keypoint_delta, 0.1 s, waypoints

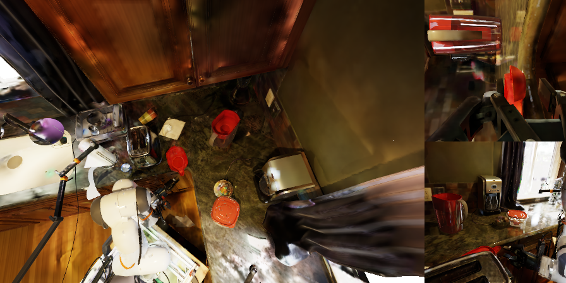R -233 1306 311, 69 5 72, -3 100 -4, 42. Camera 1324, 0 91 41, 100 0 0

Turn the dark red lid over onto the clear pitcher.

R517502523499506501499497501
